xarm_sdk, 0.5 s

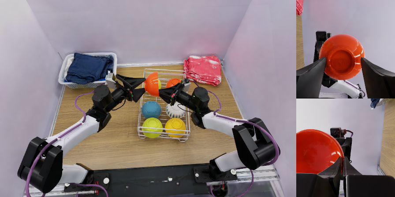R 332 -53 262, 62 78 4, -1 7 -100, 5. L 334 21 315, 68 -74 4, 2 8 100, 66. Camera -134 25 896, 56 -3 -83, -6 -100 0
right.set_servo_cartesian([332.0, -52.8, 261.6, -87.5, 3.1, -38.5])
right.set_gripper_position(45)
left.set_servo_cartesian([334.1, 20.9, 315.4, 87.5, 3.9, 42.5])
left.set_gripper_position(657)

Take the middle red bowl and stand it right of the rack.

right.set_servo_cartesian([338.2, -86.5, 260.7, -93.2, -0.9, -39.6])
right.set_gripper_position(0)
left.set_servo_cartesian([335.9, 45.3, 309.3, 89.3, 0.8, 40.6])
left.set_gripper_position(661)
